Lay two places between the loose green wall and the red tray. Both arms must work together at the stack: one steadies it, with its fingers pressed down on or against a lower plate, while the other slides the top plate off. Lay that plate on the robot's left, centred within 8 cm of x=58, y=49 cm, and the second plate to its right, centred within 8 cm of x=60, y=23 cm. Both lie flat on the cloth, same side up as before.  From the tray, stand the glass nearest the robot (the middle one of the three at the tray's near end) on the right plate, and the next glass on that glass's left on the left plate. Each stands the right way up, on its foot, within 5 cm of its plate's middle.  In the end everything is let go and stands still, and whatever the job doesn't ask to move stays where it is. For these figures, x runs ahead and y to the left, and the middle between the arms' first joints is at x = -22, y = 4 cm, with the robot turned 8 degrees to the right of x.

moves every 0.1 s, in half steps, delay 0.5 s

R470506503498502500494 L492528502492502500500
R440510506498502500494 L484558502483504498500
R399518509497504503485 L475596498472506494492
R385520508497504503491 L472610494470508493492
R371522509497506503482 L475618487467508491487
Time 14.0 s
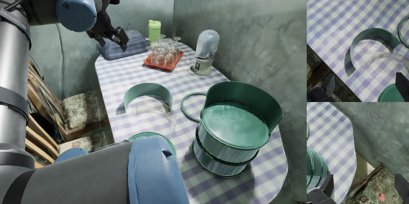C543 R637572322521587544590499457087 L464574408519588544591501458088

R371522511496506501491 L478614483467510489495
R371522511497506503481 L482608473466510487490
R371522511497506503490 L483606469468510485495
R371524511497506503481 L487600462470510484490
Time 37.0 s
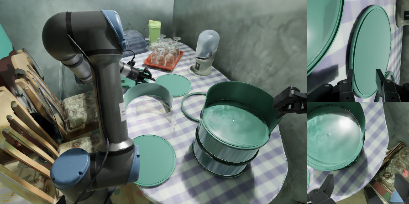C543 R585579320517593534590500456087 L501664477582555514554416510035

L502438508499500494500
L523428501487500480500
L542422494478500468500
L564412493462496449500
L574402499453492439500
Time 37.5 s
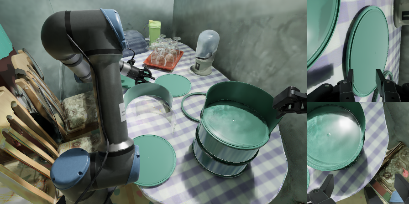C543 R585579320517593534590500456087 L501661477582555514554416510035

L565398524443484431506
L553402541439478430506
L529416571435468433508
L518428588434462437500
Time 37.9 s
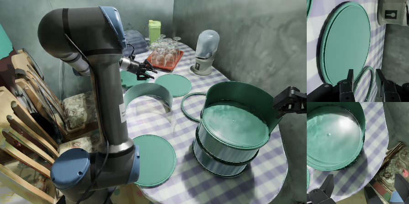C543 R585579320517593534590500456087 L507646476591540508538410522035

L495458610434456447500
L482478617434452454500
L460516622433446460500
L454538619431444467500
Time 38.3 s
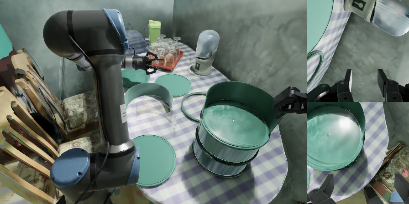C543 R585579320517593534590500456087 L517628483599501514492419558041

L441574608431442477507
L434594595430442483507
L450594569449456491507
L474576549467472497500
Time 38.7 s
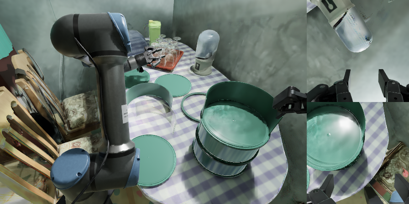C543 R585579320517593534590500456087 L515622504587483547451458576043

L500546529488490501500
L506528517494496501500
L506510507
L503504503
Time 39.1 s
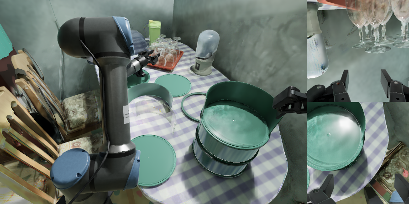C543 R585579320517593534590500456087 L503638522562501578422497562050

hold
hold
hold
hold
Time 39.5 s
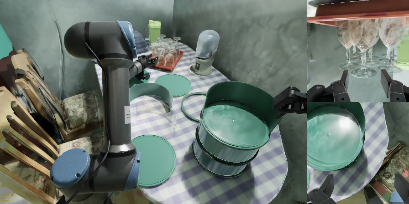C543 R585579320517593534590500456087 L504644525559506581419500559050

L513502522
L524504542
L542508564500500500489
L547510571500500498489
L548508565500500498482
L539508553500500500492
L529506536500500500480
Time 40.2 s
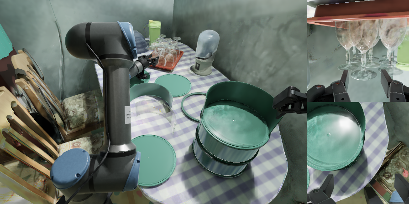C543 R585579320517593534590500456087 L506644529559506581419500559050

L521504530500500500487
L512502516500500500470
L506500509500500500481
L502500501500500500482
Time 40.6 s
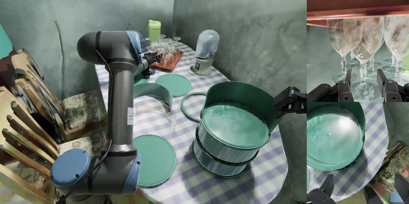C543 R585579320517593534590500456087 L514646541559506581419500559032

L500500502500500500489
L500500500500500500489
L500500500500500500489
L499484496
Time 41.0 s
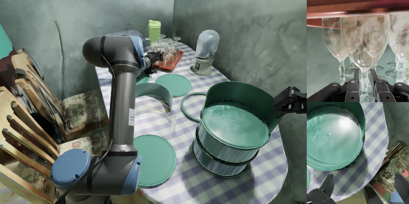C543 R585579320517593534590500456087 L517646545559506581419500559011

L499466494
L500440490
L499426488
L498436490
L498452492
L499476496
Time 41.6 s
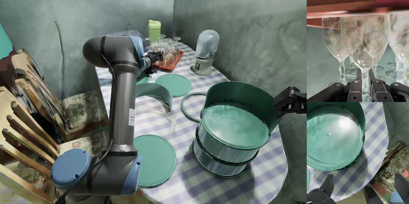C543 R585579320517593534590500456087 L517644544559506581419500559011

L498484499
L498496500
L498496500
L500494500
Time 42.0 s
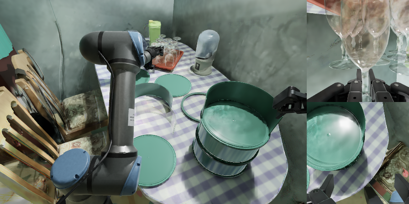C543 R585579320517593534590500456087 L517634542559506581419500559011

L500496500
hold
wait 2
L482494477512498518490
L465488457527494537490
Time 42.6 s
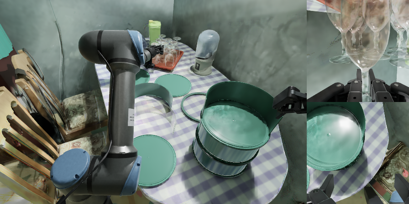C543 R585579320517593534590500456087 L517633542559506581419500559011

L467488444541490562490
L484492448546486574490
L518504463546482584490
L540508476542480583490
L552512484538480586490
L548512479534480586490
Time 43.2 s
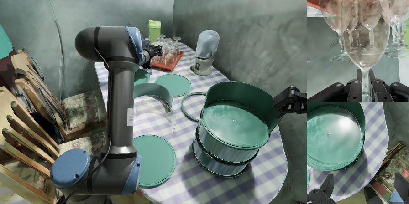C543 R585579320517593534590500456087 L512631536555505583420476555011

L544512469531482589490
L543510465527482588490
L538510458523482591490
L535510455519482592490
